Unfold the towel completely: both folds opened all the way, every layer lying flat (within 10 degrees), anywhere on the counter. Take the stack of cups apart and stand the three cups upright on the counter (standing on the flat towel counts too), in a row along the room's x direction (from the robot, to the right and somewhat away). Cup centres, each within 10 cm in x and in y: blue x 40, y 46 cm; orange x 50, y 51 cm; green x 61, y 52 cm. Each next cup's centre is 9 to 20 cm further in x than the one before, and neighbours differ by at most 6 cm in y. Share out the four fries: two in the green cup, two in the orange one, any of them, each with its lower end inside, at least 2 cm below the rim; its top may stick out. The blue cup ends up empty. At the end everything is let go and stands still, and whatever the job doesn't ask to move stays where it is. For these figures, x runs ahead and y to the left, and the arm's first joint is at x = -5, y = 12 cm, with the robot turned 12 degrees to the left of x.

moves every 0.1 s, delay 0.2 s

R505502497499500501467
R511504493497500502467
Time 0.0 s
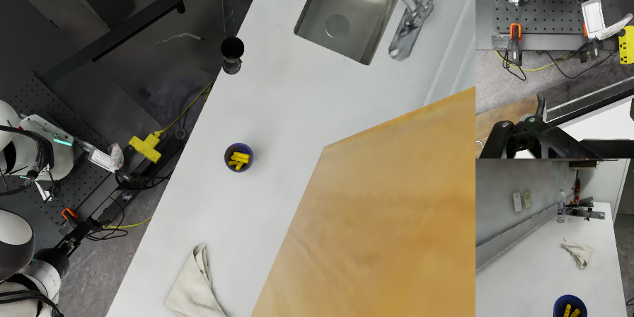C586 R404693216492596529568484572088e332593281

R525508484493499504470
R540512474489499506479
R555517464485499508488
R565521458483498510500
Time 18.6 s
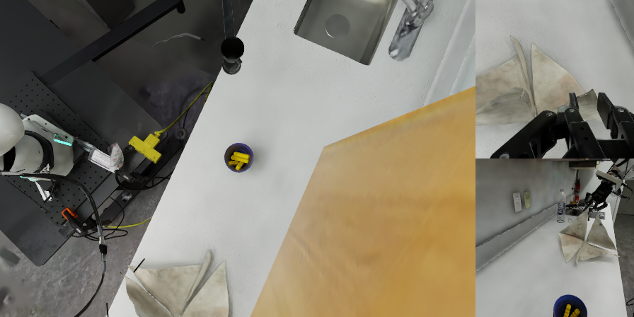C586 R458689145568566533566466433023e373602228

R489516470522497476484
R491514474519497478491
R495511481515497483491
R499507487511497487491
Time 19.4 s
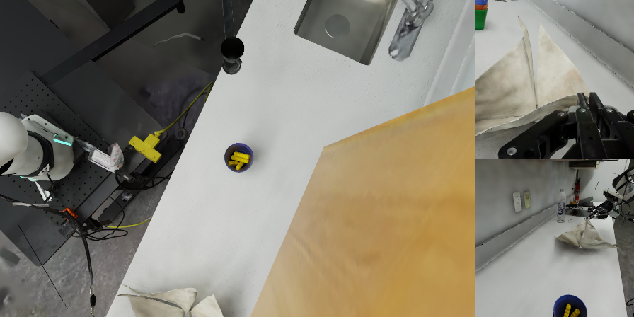C586 R449700132582529549556472422009e372623202

R504486502502498495491
R503487502502499495491
R502489501502499496491
R501493500
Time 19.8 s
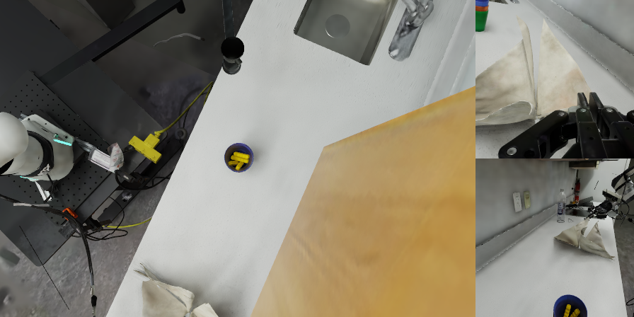C586 R450698132582527550556471423009e372624201

R500496500
hold
hold
hold
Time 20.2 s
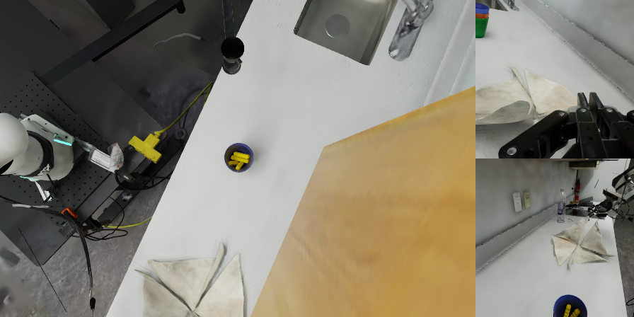C586 R450696132583525551556470423009e371624201

hold
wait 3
R500500500500500501540
R500500500500500501540
R499496500500500501540
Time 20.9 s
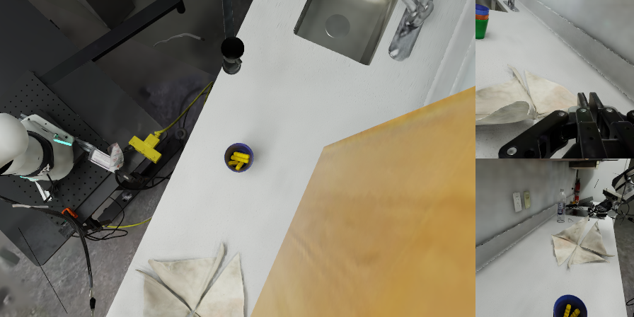C586 R450696132583524551556470423010e371624200

R498492500499500500540
R498485504500499501540
R498478509500499501540
R504480526500497503540
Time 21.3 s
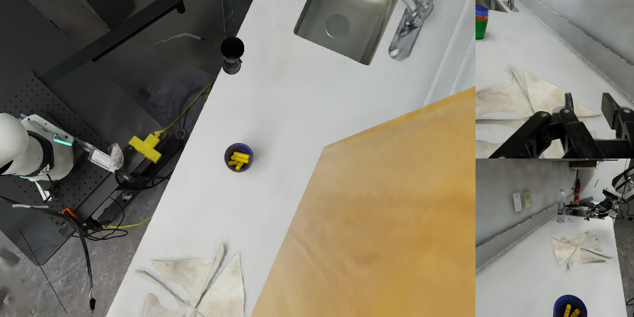C586 R450695131583524551556471423045e371624201

R509484541500495504535
R518498564501492506527
R524510581501490508518
R527518590501490509510
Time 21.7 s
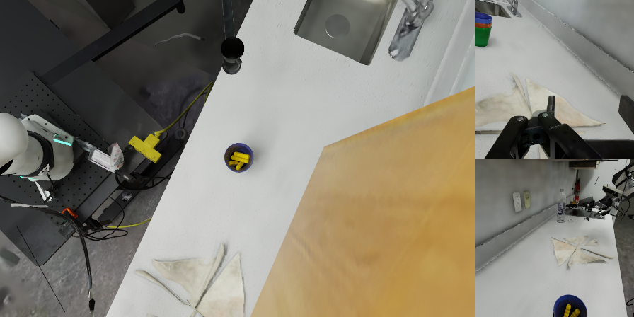C586 R453690138580524555560472425078e372620204

R528523592499490509500
R526525592498491509500
R524525591497491509500
R522525590497491508500
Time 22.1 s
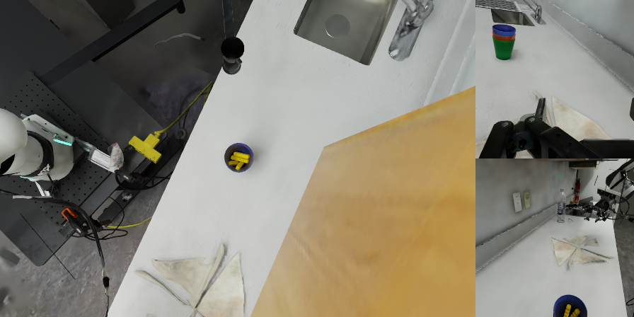C586 R464695162571526566570480432088e377614211

R521524589496490508500
R520524588496490508500
R520525587496490508500
R520525586496490508500
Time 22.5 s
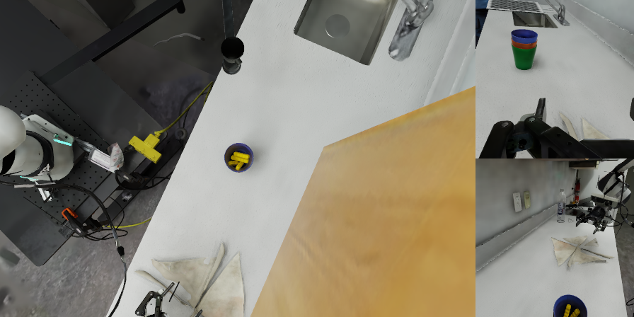C586 R474701188561529574579487440088e382610219

R519525585496490508500
R520525584496490509500
R520524582497490509500
R521523580497491508500
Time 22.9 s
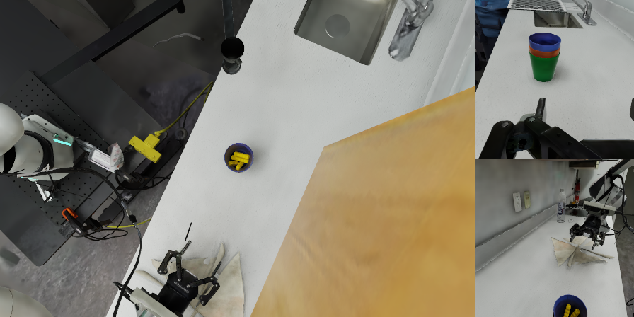C586 R483708213550531581586492449088e387608225

R522523578497492508500
R520522568497494506500
R519521559497496505500
R513519541497498503500
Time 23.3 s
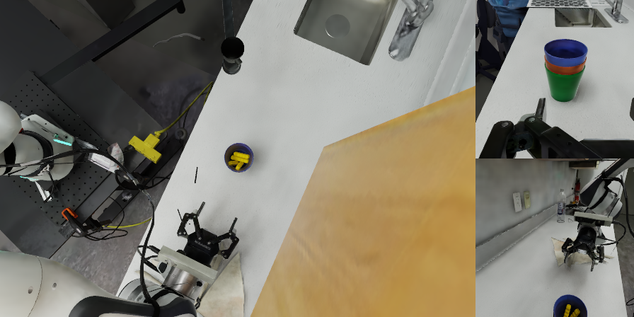C586 R491713238539534586591499459088e393609230

R508516526497500502500
R502512512497501501500
R499509503497502501500
R498508500497502500500
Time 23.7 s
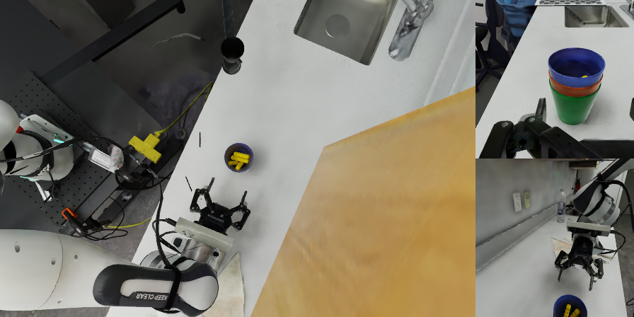C586 R496716249535535587593501463088e396609233

R497507500497502500500
R497507500497502500500
R497507500497502500500
R497506500497501500500
R497503501
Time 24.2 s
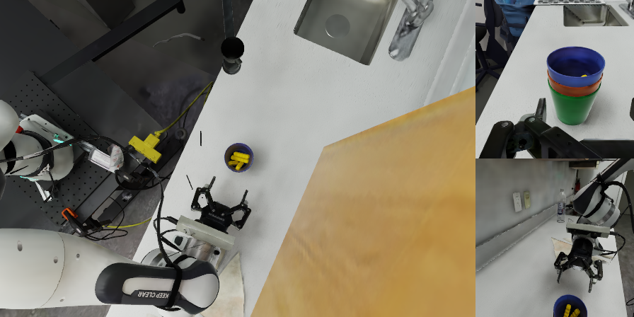C586 R496717249536535586592501461088e396609233

R498500502
R499498502
R499497502
R499497501
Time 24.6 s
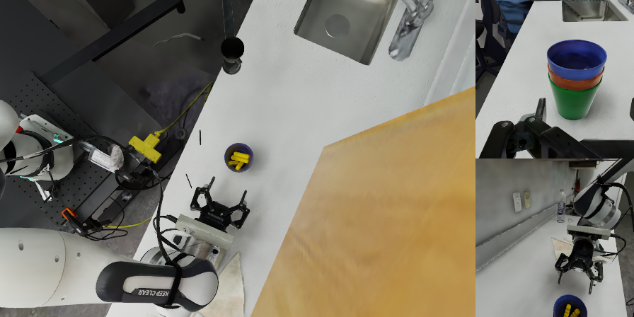C586 R495719249536537586592501461088e396609233

R499497500
hold
hold
hold
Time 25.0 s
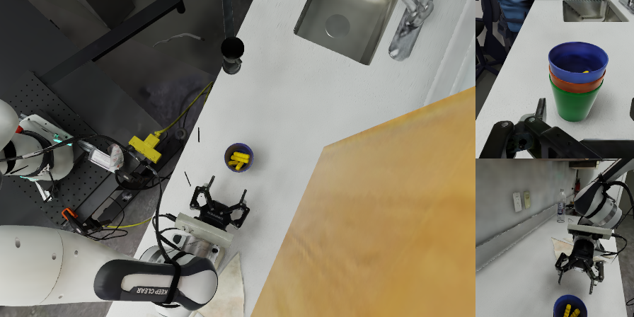C586 R495718250536537585592500461088e396609234

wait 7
R501501502
R502502504
R504503511
R507504518
R509505525
R511506530
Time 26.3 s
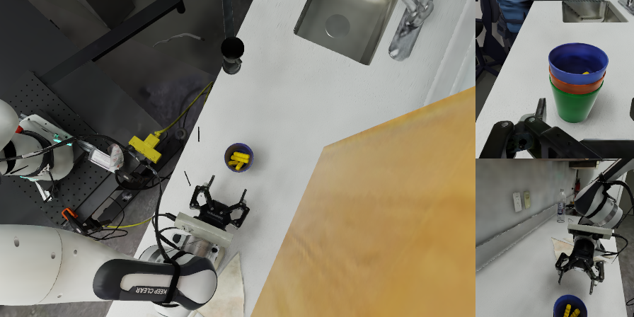C586 R496718251537537585592500460088e396608235

R511507531
R511507529
R511507526
R511508524
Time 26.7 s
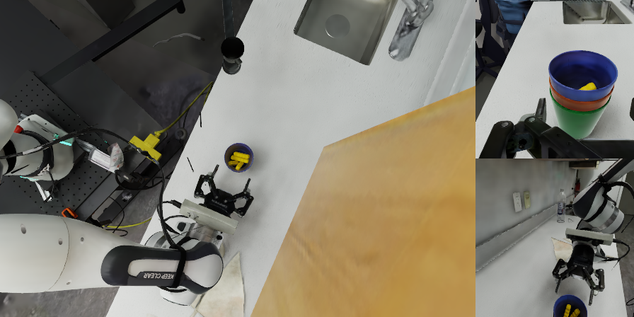C586 R498719259536537585592500461088e398608237

R510508522
R510508520
R508508516
R507507512
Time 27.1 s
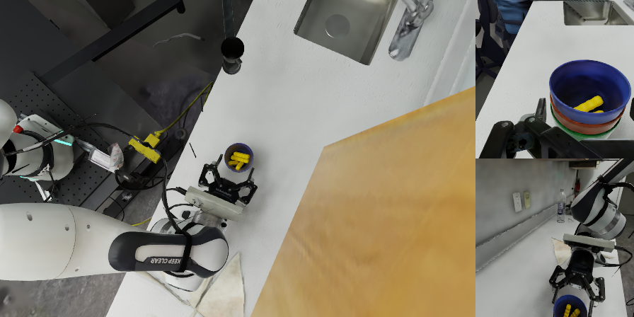C586 R501721265536538585592500461088e399609239

R506505508
R505504505
R504503503
R504503503
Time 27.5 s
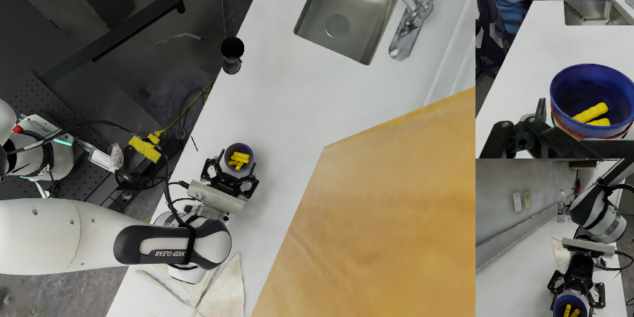C586 R501721268536538585592500461088e400609239

R504503503
R504503503
R504502502
R504501500
R503499499
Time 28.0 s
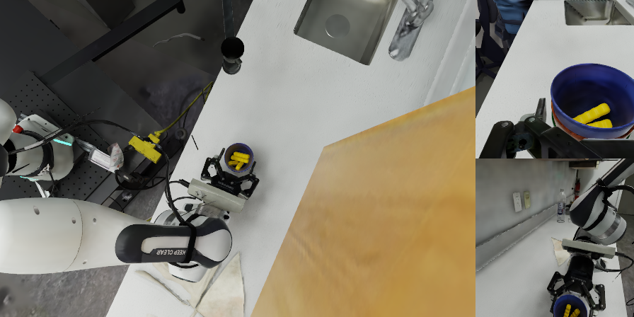C586 R502722269536538585592500461088e400609239

R502499498
R501499498
hold
hold
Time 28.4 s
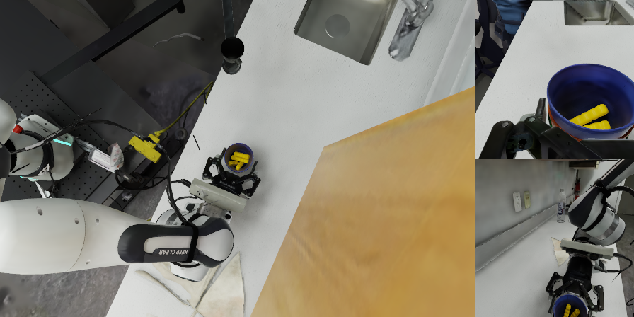C586 R503722269536537585592500461088e401610239

hold
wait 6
R499499501500500501460
R499499501500500501460
R499496501500500501460
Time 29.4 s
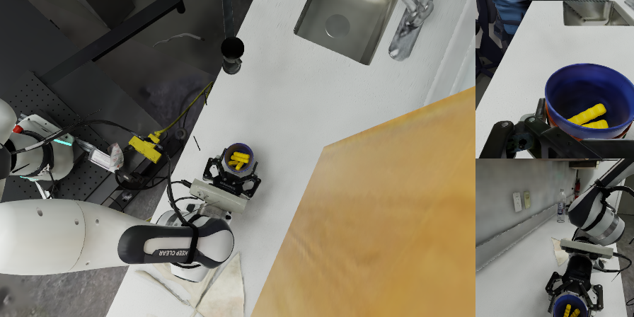C586 R503722268537537585592500461085e401610239

R499493500500500501460
R500487497500501501460
R501480493500502501460
R505475479500506501490
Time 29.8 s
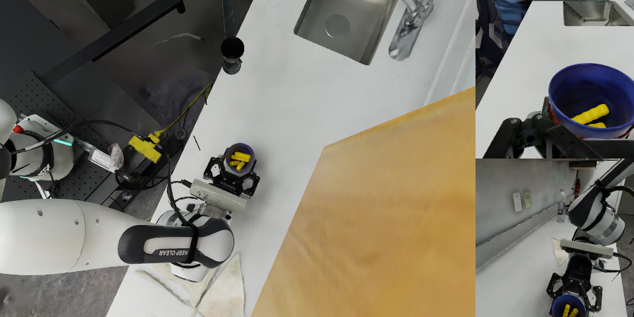C586 R503722268537537585592500461078e400610239

R508472466500510501490
R514476448501516501490
R518482434501520500490
R521489425500523501490
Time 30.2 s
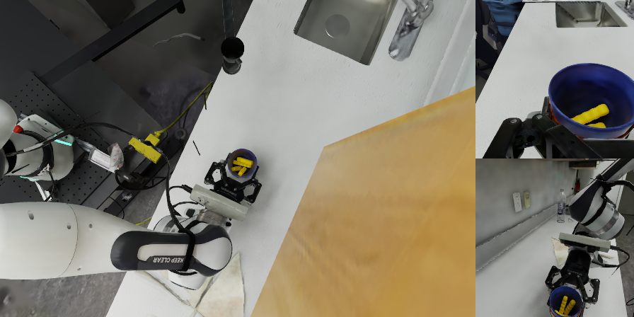C586 R506717261542537583589500454078e398609238

R523494422500524501490
R525495422500524501490
R527497422500524501490
R529499422500524501490
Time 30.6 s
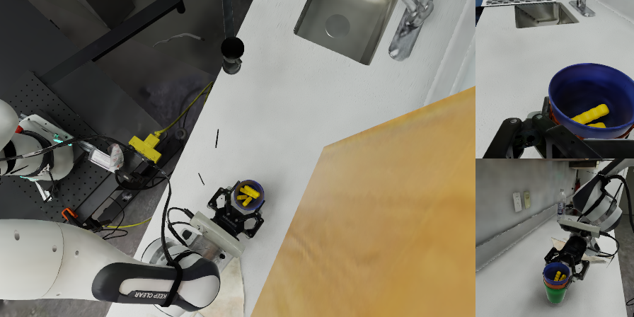C586 R511715237561537571576499435078e396609234

R530500421501524501490
R529504426501523501490
R527507430501521501490
R523513445501517501490
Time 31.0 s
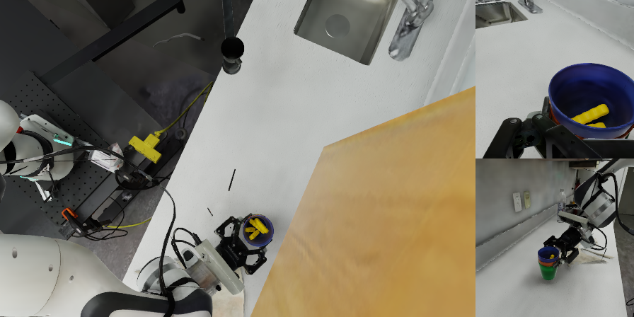C586 R518715214576537554558499419078e396611231

R519517457501513501490
R514519474501508501490
R511518484501505500490
R508513491500503500490
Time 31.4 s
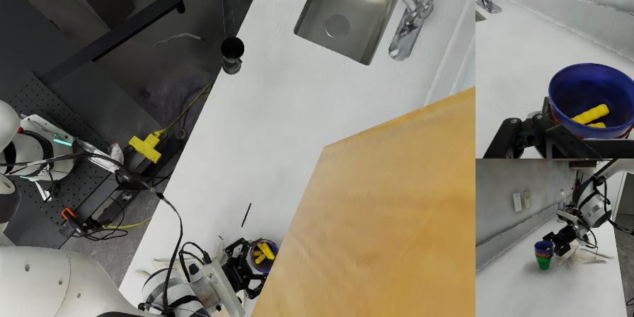C586 R522719201582537543547500412078e399615227

R507508493
R506503494
R505501495
R504501496
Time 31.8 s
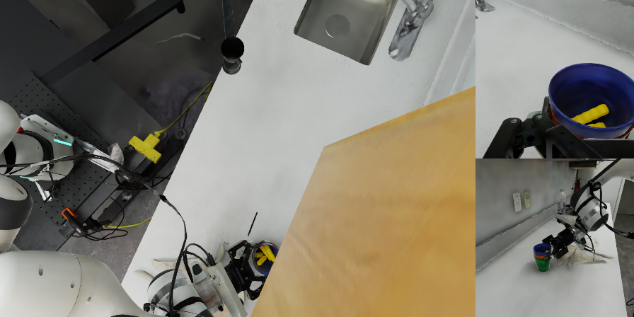C586 R524722200583537543545502411078e401617226

R504501496
R503501497
R503501498
R502501500
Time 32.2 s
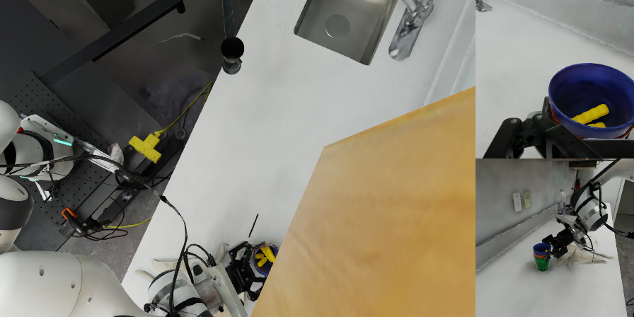C586 R524722199583537542544501410078e401618226

hold
hold
hold
hold
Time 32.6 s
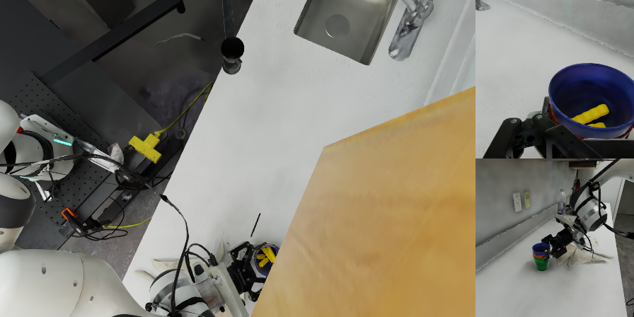C586 R525722199583537541544500410078e401618226

hold
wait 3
R499501500500500500514
R499501500500500500510
R499498500500500500510
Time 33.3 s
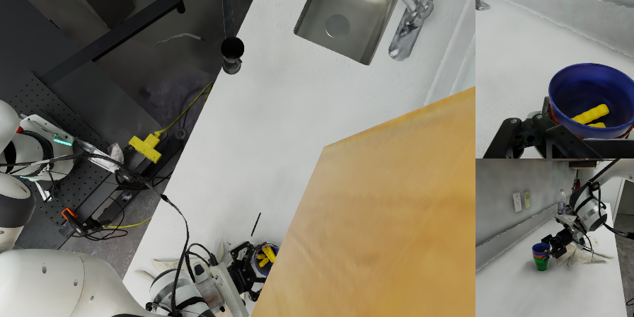C586 R525722199583537541544500410078e401618226

R499496500500500500505
R499491500
R500487501
R500485501
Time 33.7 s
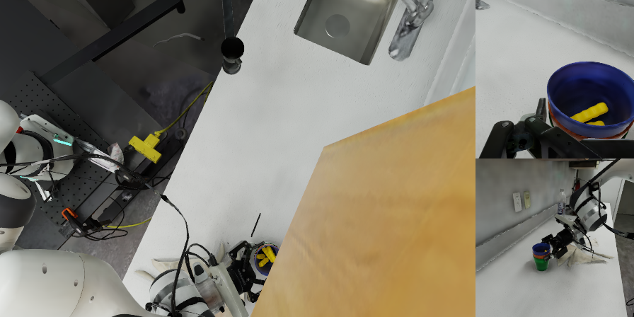C586 R525722198583537541544500410088e401618226

R499484502
R498485502
R498487503
R497490503
R497491503
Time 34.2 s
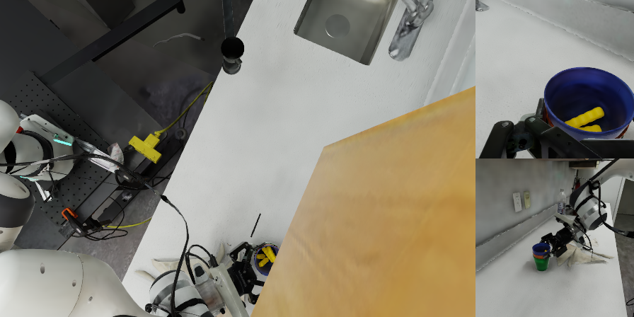C586 R525721198584537541544499410088e401617226

R497491504
R497492504
R496494504
R496497504
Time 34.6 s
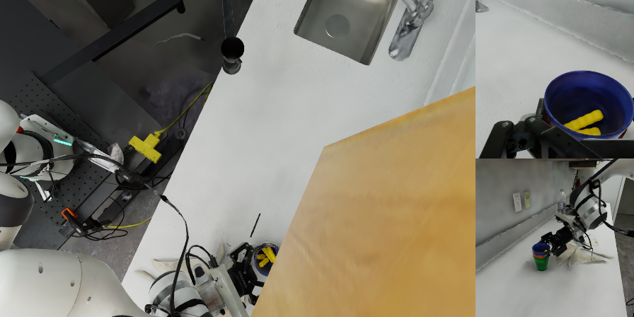C586 R526719198584537540544499410088e401617227

R496500503
R497502502
R498503501
R500502500
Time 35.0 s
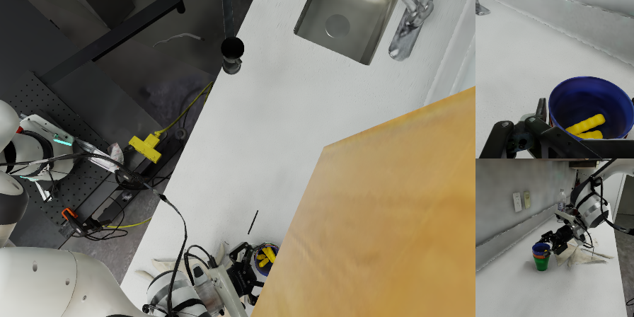C586 R525718199583537541544500410088e400615228

hold
hold
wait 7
R501500499500500500460
R501500499500500500460
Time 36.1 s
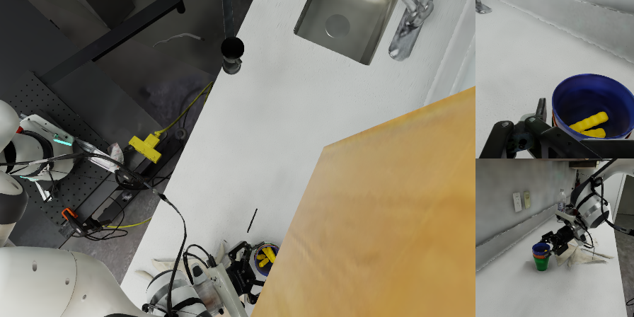C586 R524718199583538541544500410086e400615228

R501496499500500500460
R501492499500500500460
R500481499501500500460
R500470500501500500460
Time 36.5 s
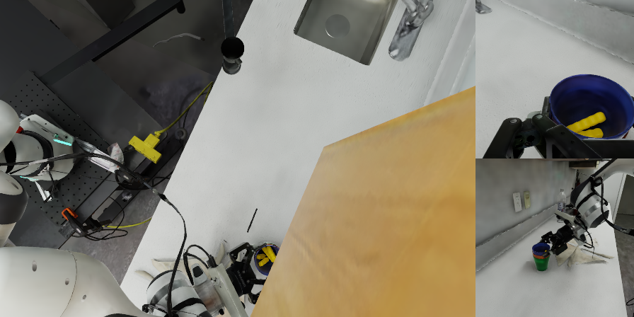C586 R525718199583538541544500410078e400615228

R499456501
R497446502
R490447509
R482452517
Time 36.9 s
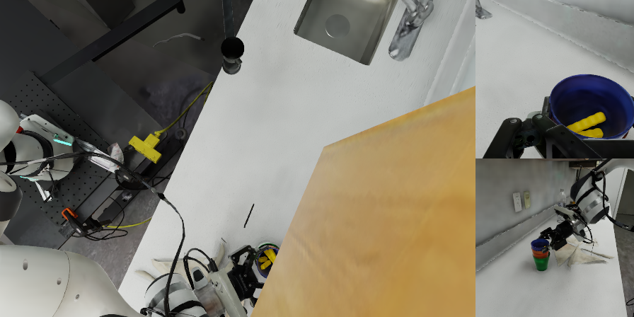C586 R526709198583537541544500410078e397612230

R466467532500498500490
R454479545500496501490
R445491556501495501490
R440496561501494500490
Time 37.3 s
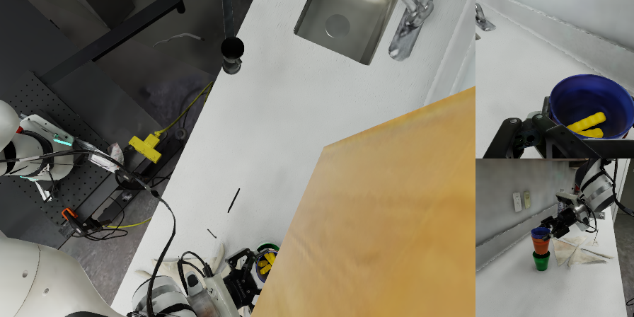C586 R522697201583538541544500410078e391605236

R446505556500494499490
R453511547500496498490
R468521533500497497490
R480529522500498496490
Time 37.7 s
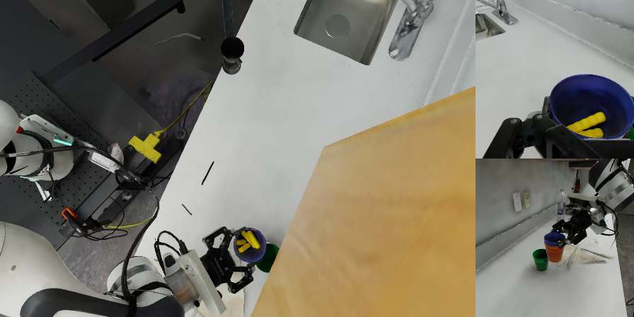C586 R507700215579540546549502413078e384599242

R490535514501499495490
R497539509501500495490
R501539505501500495490
R503538503501500496490
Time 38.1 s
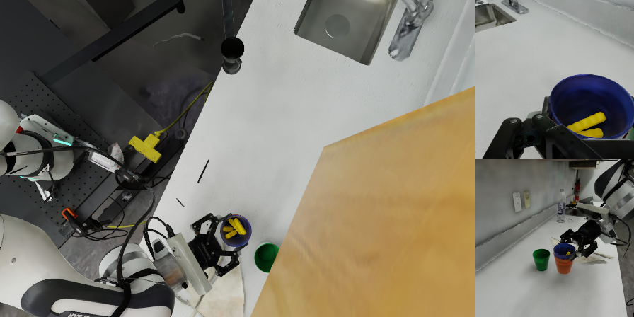C586 R502710220579541546550501413078e384599242

R505529502501500496490
R507520500501500495490
R508510499501500495490
R508504498500500495490
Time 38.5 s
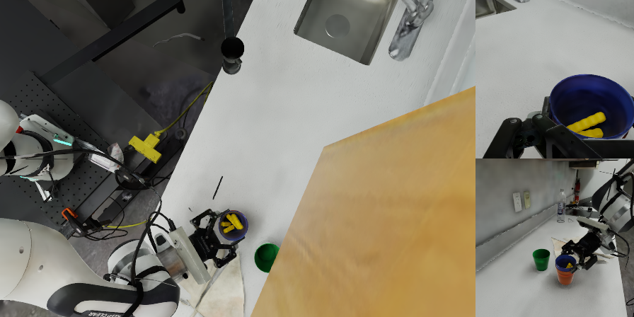C586 R500721221578541547550502414078e389602238

R507500498500500495490
R506500499500500495490
R506500499500500496490
R505500499500501496490
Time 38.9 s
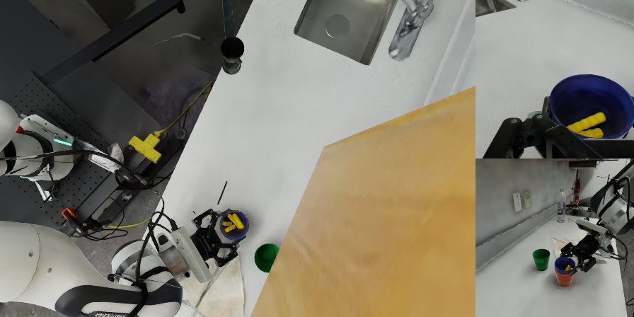C586 R501722221578540547551502414078e390604237

R505500499501501496490
R505500499501500496490
R503500499
R502500499
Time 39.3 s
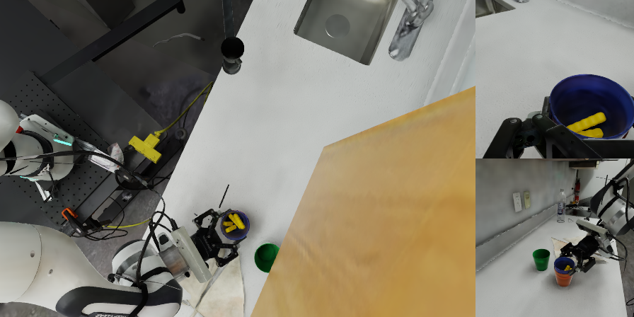C586 R502722221580538547550501414078e390604236

hold
hold
hold
hold
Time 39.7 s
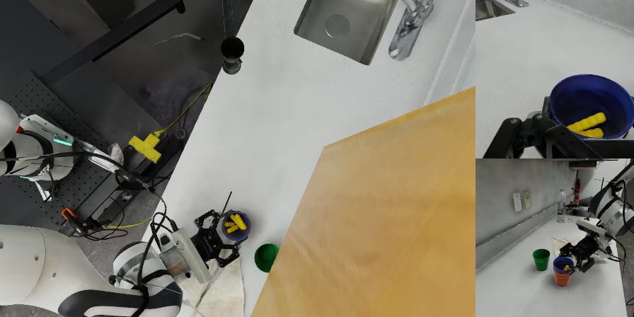C586 R502722221580537547551500414078e391605236

R500500501500500501514
R500500501500500501510
R499496501498500503510
R499493500497501505505
R498485499493502513500
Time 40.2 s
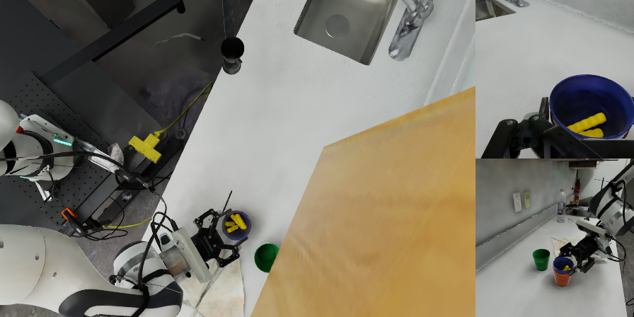C586 R503722221580537547551500414088e391604236

R496477498490503520500
R491471499488506530500
R487466499486510537500
R483472499487513537500
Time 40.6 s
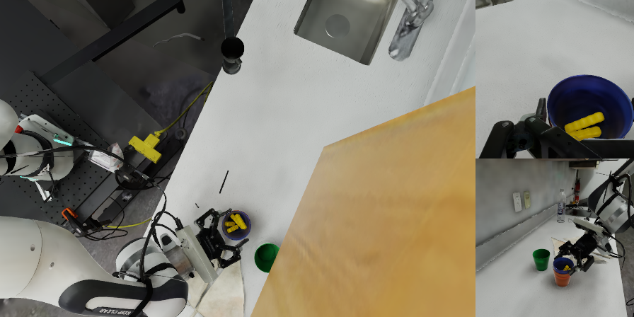C586 R503721220574551544550502413088e389602241

R483478498488514531500
R480487497489515528500
R479494494490515524500
R479497493491515525500
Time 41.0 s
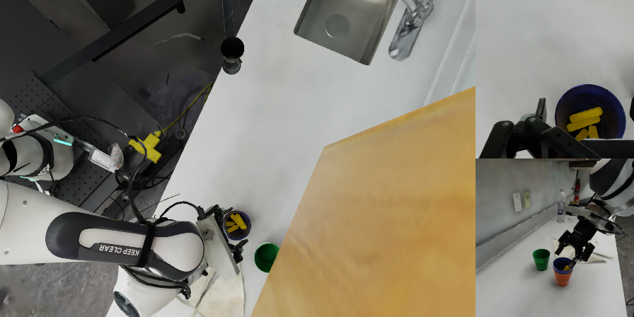C586 R501714222555578530540507409088e384597250

R481496492491515523500
R482494493490516526500
R485492494491514522500
R484490495491515525500
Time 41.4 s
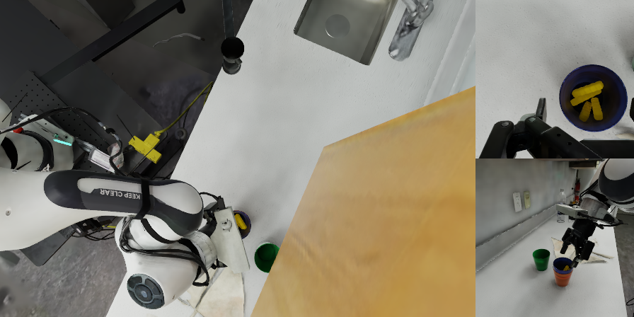C586 R496715220535592516526507404088e382595253

R483489494491516528500
R486490493492515525500
R493491492493512520500
R499496492495508512500
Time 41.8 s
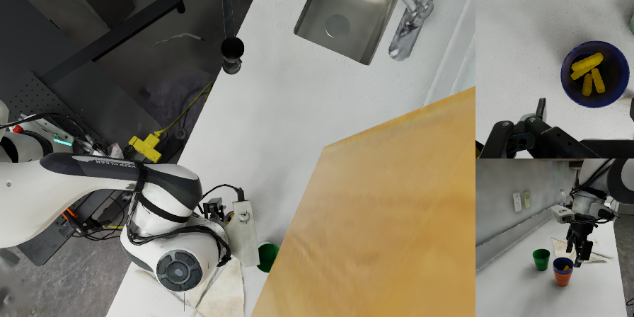C586 R490713220510599506511504401088e383596254

R501499492496505507500
R501500492497503504500
R501499493497502503500
R501498494498501502500
